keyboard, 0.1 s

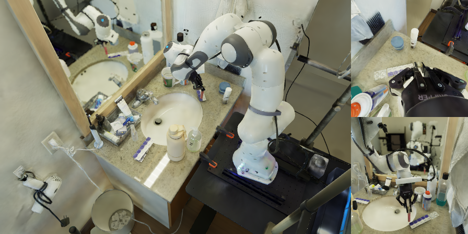R 161 1063 988, 58 81 -3, -5 0 -100, 17. Camera 1193, 0 81 59, 100 0 0

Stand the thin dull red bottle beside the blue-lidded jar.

> d5 w6 x17
